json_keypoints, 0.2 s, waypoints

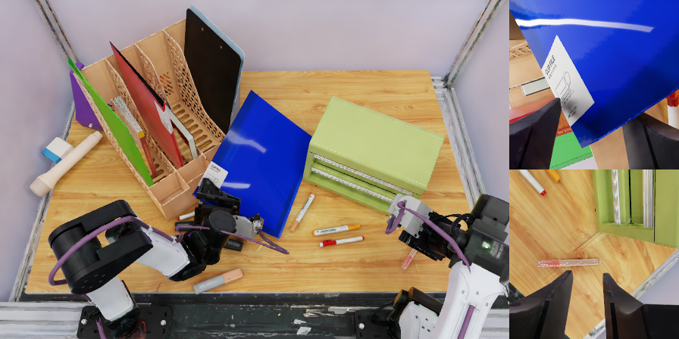R 172 -330 156, 61 31 -73, 76 -48 43, 31. L 299 136 79, 94 -9 -33, -32 14 -94, 57. Camera -167 7 972, 51 1 -86, 2 -100 -1
{"right": {"points": [98.8, -366.9, 243.7, 152.2, -317.8, 144.8, 191.3, -342.6, 166.9]}, "left": {"points": [186.8, 147.0, 118.9, 287.0, 141.1, 42.8, 311.7, 130.7, 115.0]}}

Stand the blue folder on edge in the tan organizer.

{"right": {"points": [88.5, -340.5, 247.6, 136.6, -278.5, 147.2, 200.2, -314.2, 192.2]}, "left": {"points": [184.6, 148.8, 127.5, 295.4, 140.3, 78.7, 304.4, 135.4, 113.4]}}
